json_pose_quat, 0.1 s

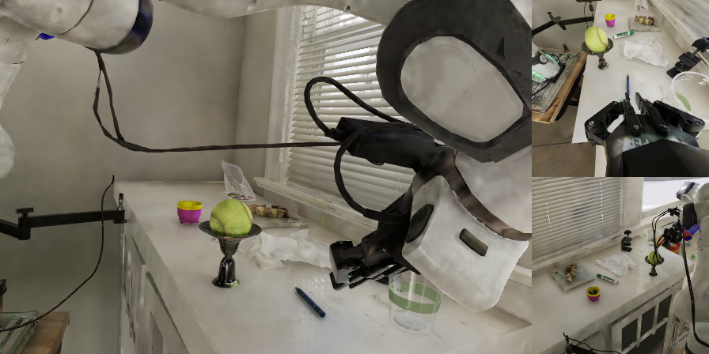R 539 -227 72, -11 73 -67, 99 14 -1, 20. Camera 317 -591 241, 29 95 -13, 96 -28 9
{"arm": {"position": [0.539, -0.227, 0.072], "rotation": [0.307, -0.602, -0.689, -0.264], "gripper": 0.020}}

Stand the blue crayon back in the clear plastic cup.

{"arm": {"position": [0.538, -0.222, 0.063], "rotation": [0.309, -0.606, -0.682, -0.270]}}
